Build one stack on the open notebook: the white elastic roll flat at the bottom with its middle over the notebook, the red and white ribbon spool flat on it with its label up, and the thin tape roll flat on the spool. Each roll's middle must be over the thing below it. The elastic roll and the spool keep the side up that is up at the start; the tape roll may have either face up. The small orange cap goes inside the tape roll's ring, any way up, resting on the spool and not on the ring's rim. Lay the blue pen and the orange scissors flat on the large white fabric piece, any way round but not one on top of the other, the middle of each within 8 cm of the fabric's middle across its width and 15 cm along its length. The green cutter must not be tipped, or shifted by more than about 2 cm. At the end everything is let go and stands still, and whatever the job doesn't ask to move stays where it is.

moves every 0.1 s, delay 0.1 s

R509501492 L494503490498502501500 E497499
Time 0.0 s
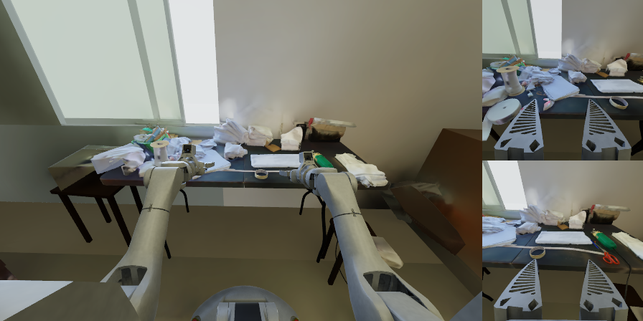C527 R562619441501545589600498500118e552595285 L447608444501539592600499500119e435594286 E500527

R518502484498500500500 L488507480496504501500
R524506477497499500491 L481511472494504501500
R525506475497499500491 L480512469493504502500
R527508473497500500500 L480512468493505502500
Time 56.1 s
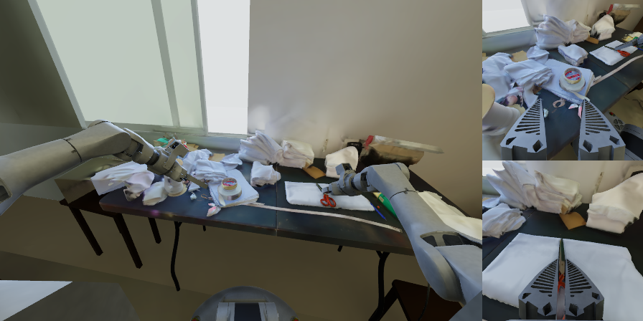C528 R605643433495571570600501506016e582581296 L448616415544574551576500435097e386534294 E500527

R501501501500500499512
hold
hold
hold
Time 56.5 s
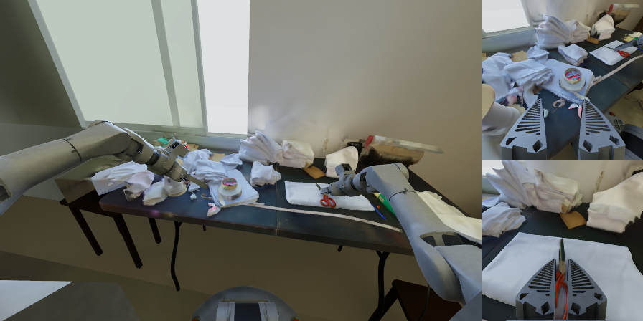C528 R605644433495571570600501506029e582581296 L448616415544574551576500435097e386534294 E500527

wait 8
R500489498
R500478495
R511476486
R519480477
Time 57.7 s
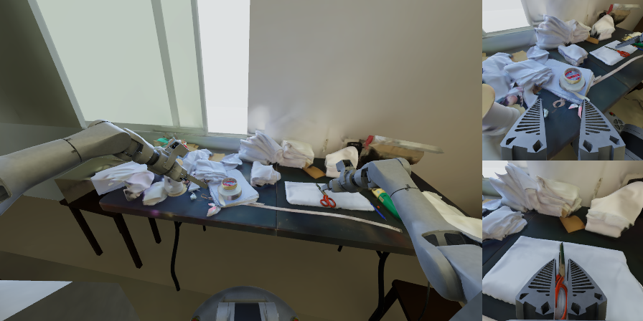C528 R605637432496570571600500506029e584581295 L448616415544574551576500435097e386534294 E500527

R525492471
R526502471
R526506472498501500500
R526505473
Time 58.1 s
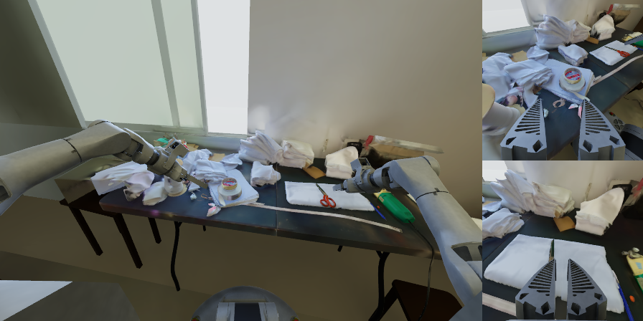C528 R616632423496570571600499506029e591582289 L448616415544574551576500435097e386534294 E500527

R525505472
R525505472499501501500
R525504474
R525504474
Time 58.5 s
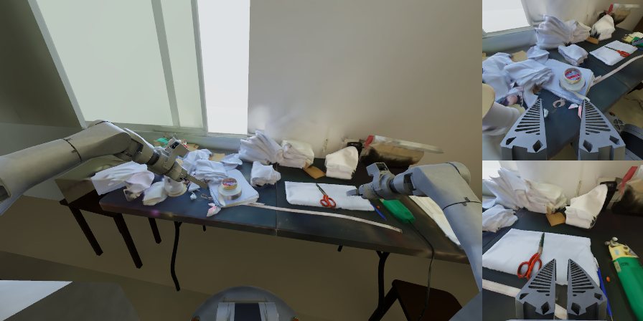C528 R627633414498571571600500504029e597583281 L448616415544574551576500435097e386534294 E500527

R525503474
R525503474500501501500
R525503473
R523504474
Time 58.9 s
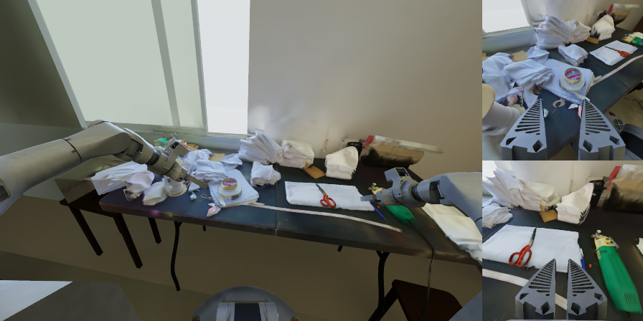C528 R639633404498570571600500502029e602583274 L448616415544574551576500435097e386534294 E500527

R522503476
R520503478499501500500
R517503481
R511503485e509495487
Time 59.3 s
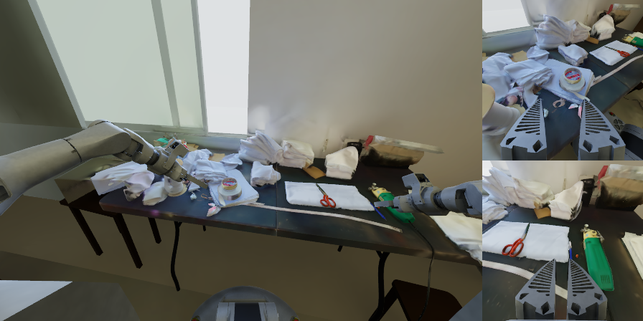C528 R648633396500571571600499501029e606582268 L448616415544574551576500435097e386534294 E500527

R508502488e508495490
R510502489
R507502491
R505501492
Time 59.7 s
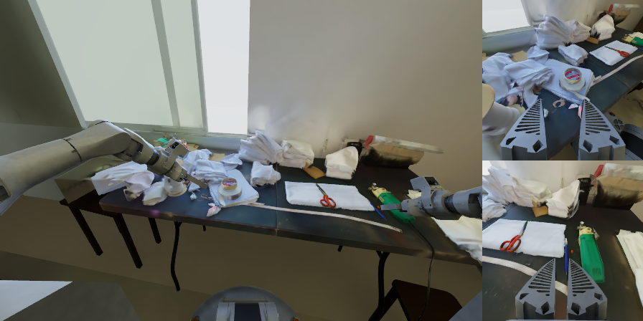C528 R652633392500571571600499501029e609581264 L448616415544574551576500435097e386534294 E500527

R504501493
R504501494
R504501494
R504501493
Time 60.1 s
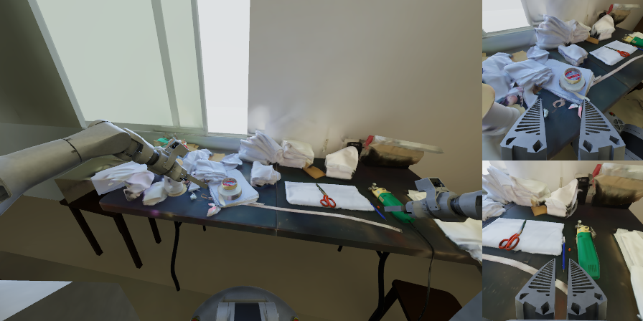C528 R654633390500571571600499501029e610580263 L448616415544574551576500435097e386534294 E500527

R502501495
R500501497
R499500498
R498500498
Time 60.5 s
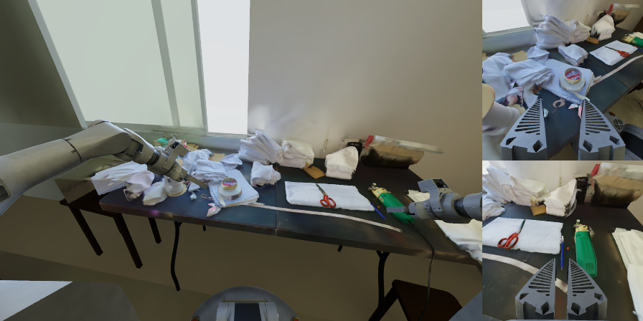C528 R656633389500571571600499501029e610580262 L448616415544574551576500435097e386534294 E500527

R498501498
hold
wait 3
R500503508
R500508515500501500500
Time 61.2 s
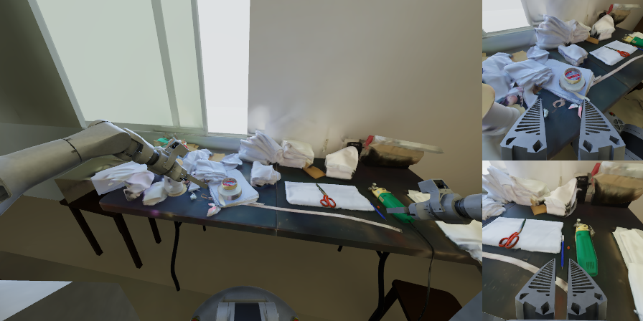C528 R655634389499571570600500501029e610580263 L448616415544574551576500435097e386534294 E500527

R501508520
R503507521
R503511521
R503514521
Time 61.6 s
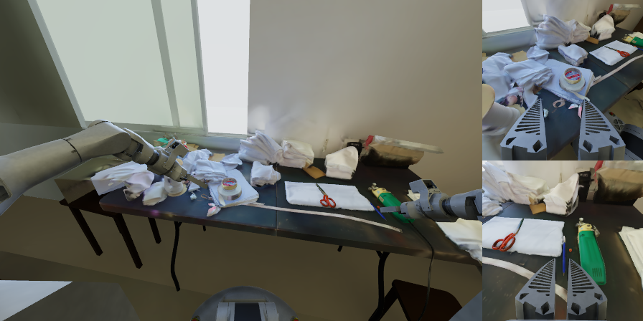C528 R654639396498571570600501501029e608580268 L448616415544574551576500435097e386534294 E500527

R503515516
R504514512
R503510508
R502504505
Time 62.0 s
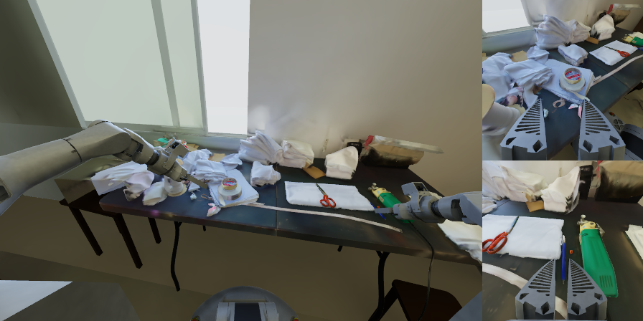C528 R655645401499571570600501501029e606580274 L448616415544574551576500435097e386534294 E500527

R502502503
R502504503
R502502502500501499495
R502500502500501499495
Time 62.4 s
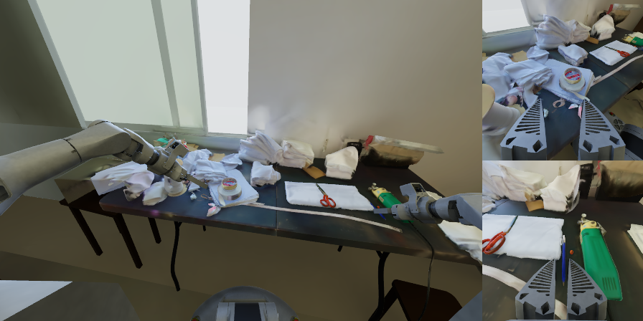C528 R654647402499571571600501501028e605580275 L448616415544574551576500435097e386534294 E500527

R502500501500501499494
R503502499499501500494
R503501499499501500494
R502501499499500499494
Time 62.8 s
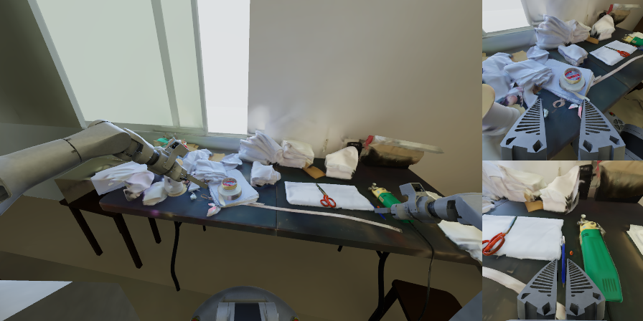C528 R655647402499571571600501500019e605580275 L448616415544574551576500435097e386534294 E500527

R501500500500500499494
R501500501500500500494
R501501500500500500495
R500500500500500500495
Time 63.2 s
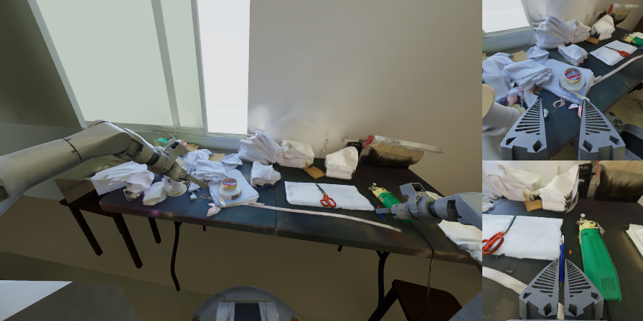C528 R655647402500571570600501500009e605580276 L448616415544574551576500435097e386534294 E500527

R499499501500500500495
R500500500500500500495
R500500500500500500495
R500500500500500500507
R500493500
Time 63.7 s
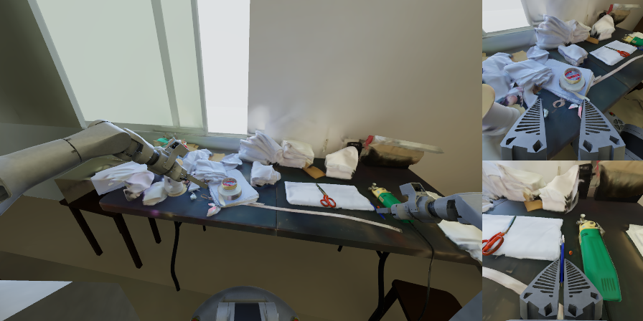C528 R655647402500571570600500500007e605580276 L448616415544574551576500435097e386534294 E500527

R500485500
R501476499
R499473499
R498476499
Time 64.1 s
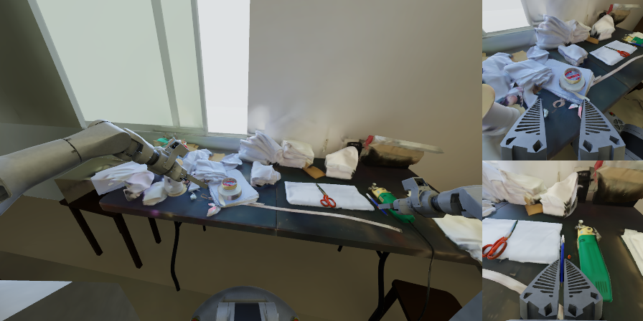C528 R656640402500571571600500500007e606578275 L448616415544574551576500435097e386534294 E500527

R498480499
R499489499
R498496499
R498499500
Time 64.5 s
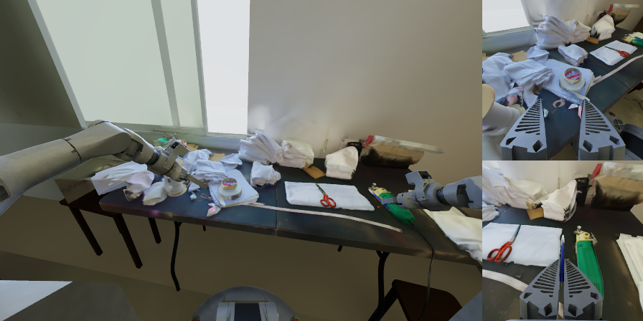C528 R656633402501571570600499500007e608577275 L448616415544574551576500435097e386534294 E500527

R498500500
R498500499
R497500500
hold
hold
